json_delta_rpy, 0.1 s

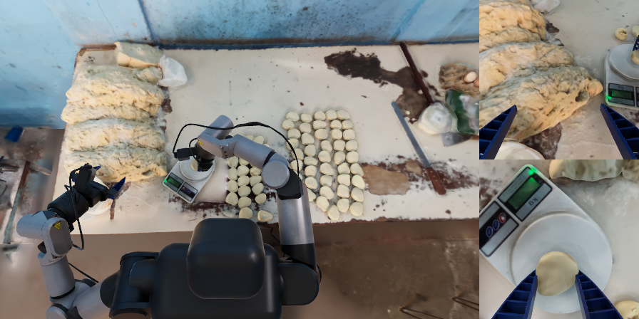R 421 107 61, -6 33 -94, 98 17 0, 43. L 338 409 186, 74 -31 -60, -39 -92 -1, 102. Camera 67 -46 1144, 33 -2 -95, -1 -100 2

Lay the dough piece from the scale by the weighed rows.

{"right": {"position": {"x": -0.3, "y": -0.2, "z": -1.1}, "grip": 0.39}}
